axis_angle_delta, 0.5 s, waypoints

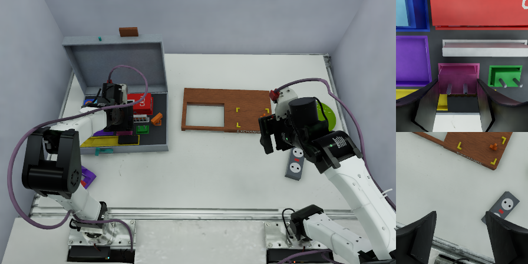R 236 -209 242, 65 26 -71, 38 -93 1, 67. L 356 282 73, 50 3 -87, 7 -100 0, 48. Camera -166 6 976, 49 0 -87, 1 -100 0

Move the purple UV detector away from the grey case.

right position: 0.0 0.0 0.0; rotation: 0.74 0.00 -0.68 0.1; gripper: 6.8
left position: 0.1 0.0 -0.7; rotation: -0.55 0.56 0.62 0.1; gripper: 7.4
